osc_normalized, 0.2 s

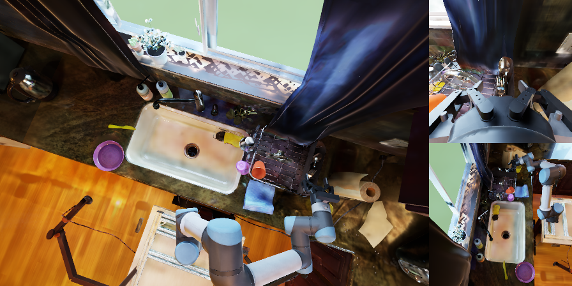R 543 -500 212, 83 7 -55, 9 -100 0, 85. Camera 396 -20 1271, 15 5 -99, 30 -95 0

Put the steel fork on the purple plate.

[0.001, 0.002, 0.002, 0.000, 0.000, 0.000, -1.00]
